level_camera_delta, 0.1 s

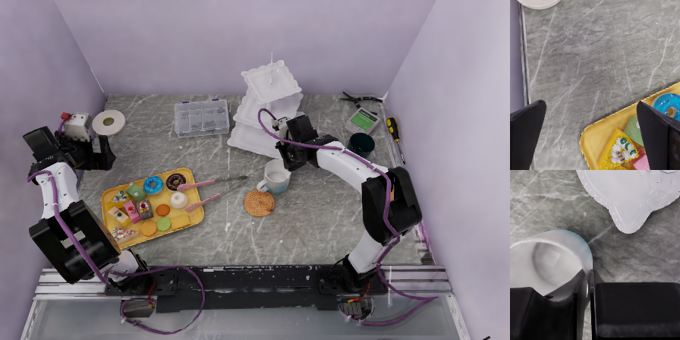R 125 861 541, -30 83 47, 84 0 54, 6. L -457 784 519, 8 59 81, 100 -1 -10, 90. Camera 944, 2 86 52, 100 -2 0

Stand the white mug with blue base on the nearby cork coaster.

R500481499500499500494 L500500500500500500500
